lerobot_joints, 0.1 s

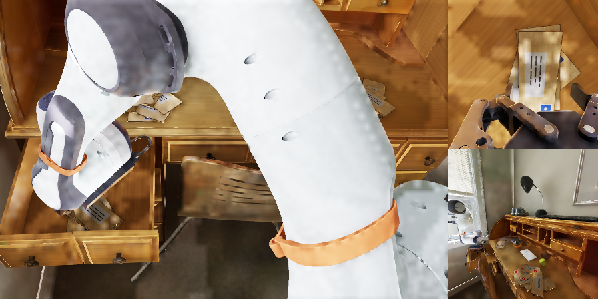R joints 27 52 4 -114 -9 166 3, 479 300 -115, 0 1 -100, -57 82 0, 88. Camera -70 233 713, 58 -29 -76, -32 -94 11
{"j1.pos": 27.2, "j2.pos": 51.7, "j3.pos": 4.0, "j4.pos": -114.1, "j5.pos": -9.0, "j6.pos": 165.7, "j7.pos": 2.6, "grip.pos": 100}

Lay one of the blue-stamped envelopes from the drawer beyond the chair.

{"j1.pos": 27.7, "j2.pos": 54.9, "j3.pos": 3.4, "j4.pos": -112.1, "j5.pos": -9.1, "j6.pos": 167.3, "j7.pos": 2.8, "grip.pos": 100}
